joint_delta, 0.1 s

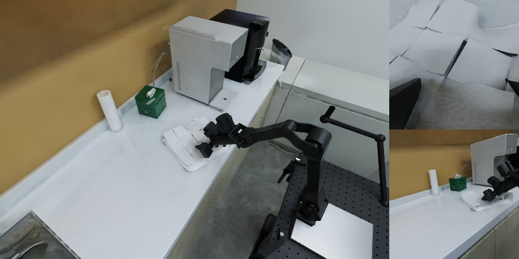R joints -9 112 62 12 -9 -6, 510 -56 23, 80 3 -60, 3 -100 -1, 86. Camera 217 469 760, 36 -57 -74, -84 -54 0

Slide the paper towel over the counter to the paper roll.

R483507503498502502501
